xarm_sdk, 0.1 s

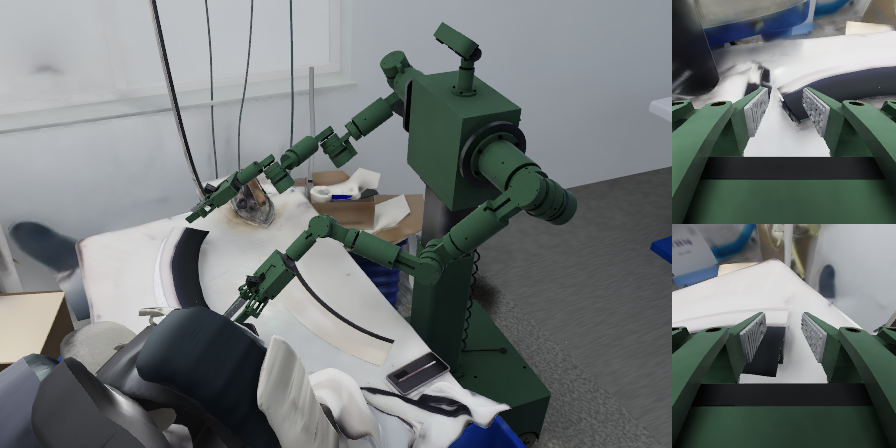R 743 -376 123, 67 -36 -65, -47 -88 0, 44. L 732 179 135, 73 4 -68, 0 -100 -5, 43. Camera 906 1477 1316, -28 -78 -56, -94 34 0
right.set_servo_cartesian([743.4, -375.7, 123.1, 179.9, -49.8, -27.9])
right.set_gripper_position(442)
left.set_servo_cartesian([731.7, 178.9, 134.8, -175.9, -47.1, -2.9])
left.set_gripper_position(431)

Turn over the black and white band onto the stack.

right.set_servo_cartesian([720.9, -362.3, 135.9, 178.3, -45.2, -25.2])
right.set_gripper_position(452)
left.set_servo_cartesian([685.5, 196.7, 132.7, -168.5, -39.2, -22.4])
left.set_gripper_position(445)
